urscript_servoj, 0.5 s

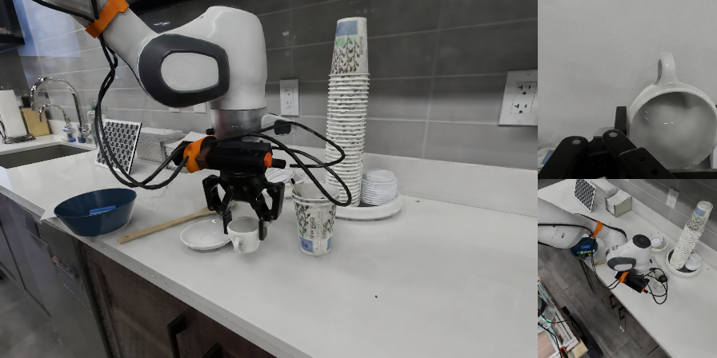R joints -14 10 -13 -126 4 135 -47, 486 -240 73, -1 3 -100, -30 95 3, 63. Camera 143 -568 332, 75 58 -33, 60 -80 -5
servoj([-0.2417, 0.1659, -0.2290, -2.2038, 0.0730, 2.3515, -0.8117])
rq_move(72)

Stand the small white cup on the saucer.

servoj([-0.2043, 0.1027, -0.1342, -2.2844, 0.0054, 2.3901, -1.3808])
rq_move(188)
